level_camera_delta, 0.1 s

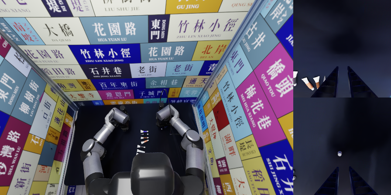R 129 1255 415, -1 100 0, 98 1 18, 22. L -178 1223 420, 3 100 7, -8 -7 99, 20. Camera 1314, -1 87 49, 100 1 0

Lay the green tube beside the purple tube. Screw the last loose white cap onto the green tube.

R496512500500500500499 L432515511501496502501
